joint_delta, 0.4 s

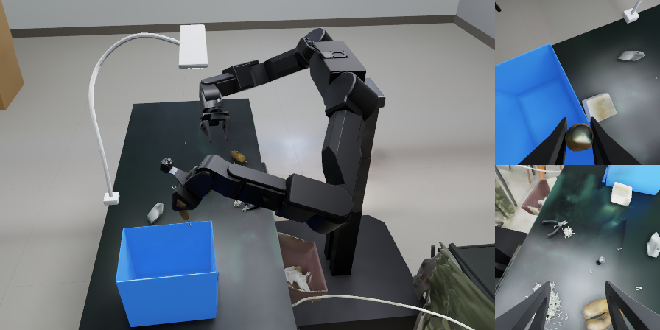R joints -48 38 54 -88 -58 64 41, 385 -81 176, -11 76 -64, 97 21 8, 59. L joints 41 -56 -21 84 69 -15 -74, 516 405 268, 54 -27 -80, -40 -91 3, 24. Camera 432 1384 1056, -9 -82 -56, -99 11 0

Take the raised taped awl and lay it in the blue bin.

R482527520482500514534501 L529488434437477535500476
